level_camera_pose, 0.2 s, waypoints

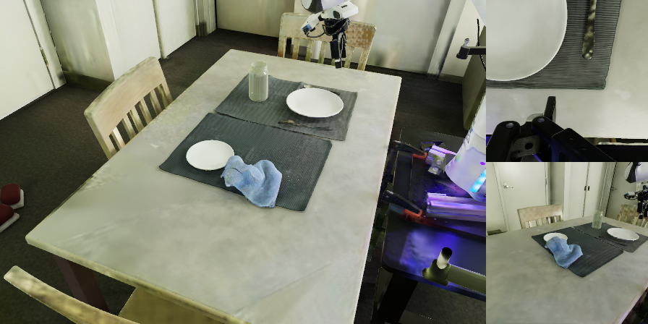R 347 579 1269, 26 96 -9, 36 0 93, 88. Camera 703, 0 63 78, 100 0 0
R587645567526596491536500593088

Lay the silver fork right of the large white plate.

R587644566526596490536500593088
